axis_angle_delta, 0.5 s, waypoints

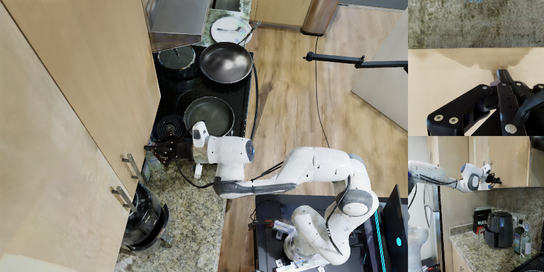R 649 -197 624, 96 -11 -26, 12 99 2, 0. Camera 448 263 1602, 1 -46 -89, -100 -3 0

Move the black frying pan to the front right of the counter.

position: -1.0 0.4 0.0; rotation: -0.65 0.62 -0.45 0.7
